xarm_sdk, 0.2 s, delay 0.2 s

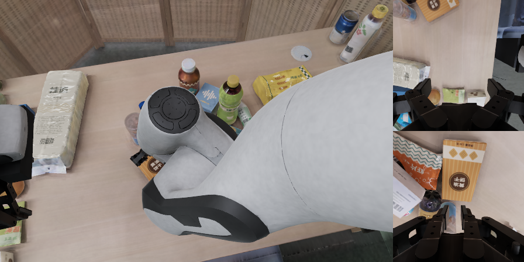R 436 50 146, 28 19 -94, -57 82 -1, 19. L 332 252 324, 1 2 -100, -100 -1 -1, 85. Camera 150 -1 770, 44 -9 -89, -21 -98 0
right.set_servo_cartesian([436.0, 49.9, 146.0, -179.6, 19.6, -145.3])
right.set_gripper_position(194)
left.set_servo_cartesian([332.2, 252.1, 323.8, -179.5, 0.9, -89.5])
left.set_gripper_position(849)

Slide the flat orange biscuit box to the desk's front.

right.set_servo_cartesian([462.7, 94.5, 118.7, -180.0, 21.9, -152.6])
right.set_gripper_position(195)
left.set_gripper_position(850)
